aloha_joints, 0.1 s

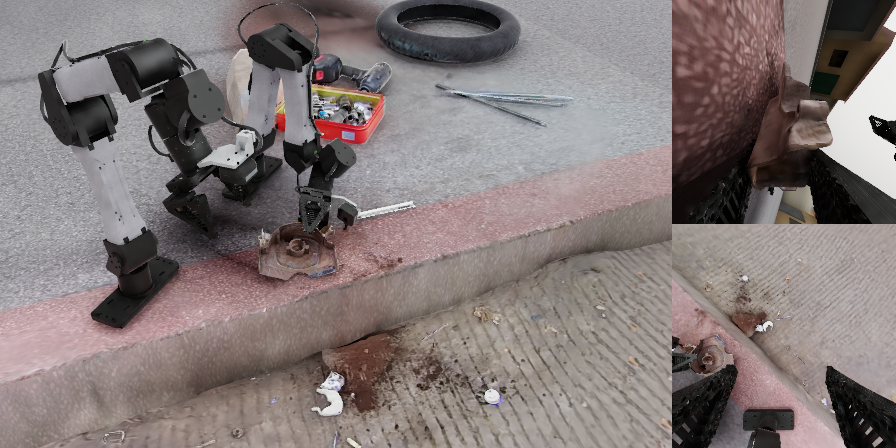R joints -14 78 100 -84 -6 -12, 279 -282 312, 48 -1 -88, -2 -100 1, 94. L joints -9 104 17 48 61 -62, 249 39 41, 23 -93 -29, 20 -25 95, 49. Camera 754 -940 881, -33 73 -59, 91 41 0
[-0.155, 1.822, 0.298, 0.843, 1.066, -1.075, 0.52, -0.249, 1.358, 1.739, -1.462, -0.098, -0.210, 1.00]

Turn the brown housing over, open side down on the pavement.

[-0.168, 1.670, 0.314, 0.662, 1.034, -1.028, 0.07, -0.249, 1.358, 1.739, -1.462, -0.098, -0.210, 1.00]
